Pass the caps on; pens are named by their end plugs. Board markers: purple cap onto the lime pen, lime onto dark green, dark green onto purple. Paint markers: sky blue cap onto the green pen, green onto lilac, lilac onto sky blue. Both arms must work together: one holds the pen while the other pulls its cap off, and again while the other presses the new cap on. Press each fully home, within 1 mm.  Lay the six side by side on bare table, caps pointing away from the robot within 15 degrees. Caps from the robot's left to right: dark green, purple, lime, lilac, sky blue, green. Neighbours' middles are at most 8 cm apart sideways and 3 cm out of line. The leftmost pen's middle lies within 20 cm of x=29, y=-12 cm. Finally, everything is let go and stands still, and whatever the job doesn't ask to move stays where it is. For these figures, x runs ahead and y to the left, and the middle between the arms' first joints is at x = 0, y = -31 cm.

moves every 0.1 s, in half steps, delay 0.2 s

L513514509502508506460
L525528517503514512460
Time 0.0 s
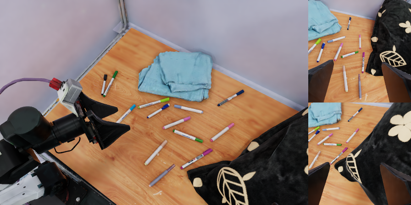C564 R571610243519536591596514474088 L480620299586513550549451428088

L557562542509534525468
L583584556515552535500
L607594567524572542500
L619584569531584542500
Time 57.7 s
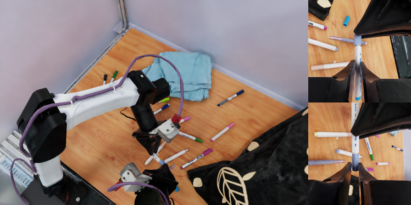C564 R506662273487555583554434552011 L500661279537557427432463437012

R415414542530478536491 L538454455479502471490
R415412542530478536491 L538454455479502471490
R448440526518484522491 L522466472487500480490
R478468509508492509491 L506480487494500487490
R494482502502496503491 L500486496499500491490
R507494493498500497491 L494490502501500494490
R506494494 L493490500
R506494494 L493490500
R502492496 L494490499
R500490496 L496488498500500493490
R500490496 L496488498500500493490
R500490496 L496488498500500493490
R501490497 L496488498500500493490
R501490497 L496488498500500493490
R501490497 L496488498500500493490
R501492497 L496490498
R502494499 L499492498
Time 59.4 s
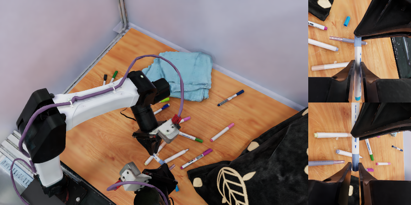C564 R505662273487555582554434553011 L500661279537558427431464437012

R504498500 L501496497
hold
R503502501
hold
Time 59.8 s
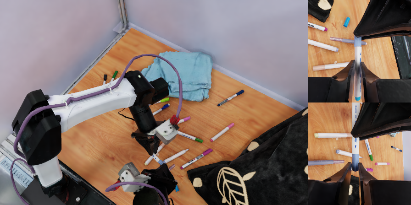C564 R505661273487555582554434553011 L500660279538558428430467437012

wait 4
R503500501501500502523
R503500501501500502523
R500502500501500502520
R498498501 L499506503
L497508507
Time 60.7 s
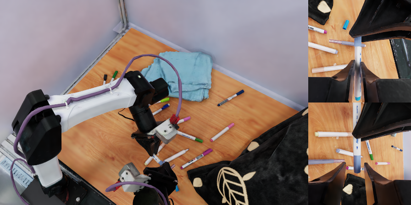C564 R505662273487556582553434553032 L500659278539555426430466437012

L497510507505500504490
L497510507505500504490
R500490488 L492512510507490503490
R502480473 L487516513508480502490
R515476467497496507514 L473522522514454500490
R528476466492492510514 L470518535520430494490
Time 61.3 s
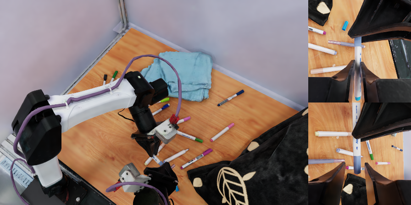C564 R506661272487556582553434553033 L499660277540554426431464437012

R552504503478484518511 L468522546526410493490
R573540537466476524500 L480520562531400490490
R588574572450464529500 L492522574531394490490
R577584588441450537500 L496522583531388490490
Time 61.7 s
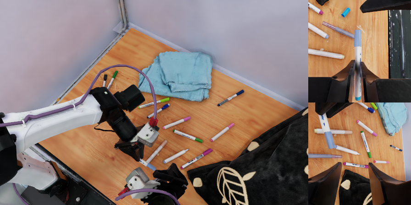C564 R512656271481555581557439555046 L489664276558559443454466418012

R556566597437436547500 L493520587531384492490
R549552592434428553500 L487514588529382493490
R535546570436430552500 L482506592530380495490
R525552543438436548500 L476506586529380498490
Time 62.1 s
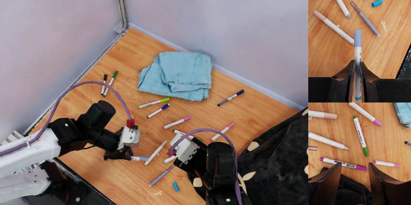C564 R534667289466570563559464572046 L482672280575564483497478402012

R503566501449450539500 L470508583528380499490
R487572475458462531500 L461508584529378501490
R476558458468474525500 L460504582528386499490
R476536470478482518500 L460496579527394497490
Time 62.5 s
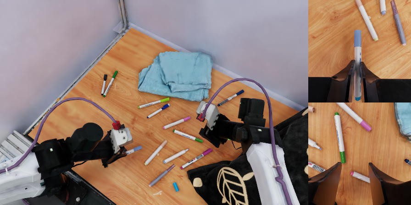C564 R546674305443573538545489589046 L477676286570567526542491410012

R480516480488488515500 L469508571523412492490
R481506486491492513500 L475524558521428492490
R481506486491494513500 L487536546519450488490
R481506486491496513500 L502534537518466487490
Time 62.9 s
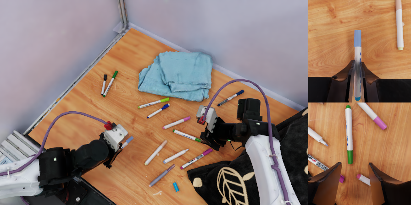C564 R545680303437573528539498592046 L471681292551567555573501432012

R483506487491496513500 L517512534516476480490
R483506487490496511500 L527496528517484478490
R484506489492496510500 L520494520513488483490
R489506490493498507500 L515496516510490486490
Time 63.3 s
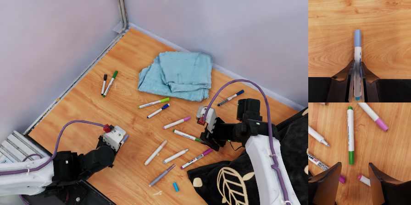C564 R544680302436572527538499593046 L468690295541566563581505442012

R495504492496500505500 L511496514508492490490
R498500497 L507496512507492493490
L505496511507492493490
L502496511506492494490
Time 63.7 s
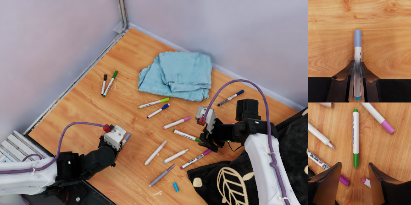C564 R543681301433570524537503593046 L470690296543563565582503443012

L502496511507492496490
L501496509507492496490
L501496509505492497490
L500496507505494497490
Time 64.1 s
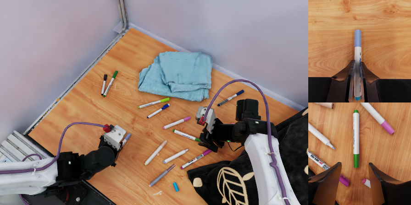C564 R542681301433570524536503593046 L470690296543562566583502444012

L499496506
L500496504
hold
hold
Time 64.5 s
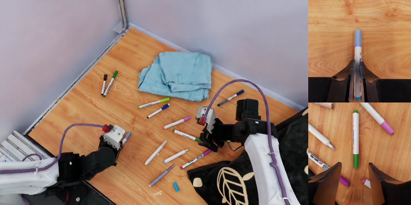C564 R542681301433570524536503593046 L470689297542560568584502446012

hold
hold
hold
hold
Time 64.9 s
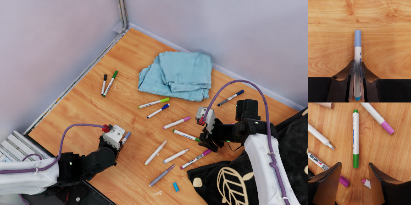C564 R542681301433570524536503593046 L470689297542560568585502447012

L502498499500502500514
L502498499500500500514
L502498499500500500513
hold
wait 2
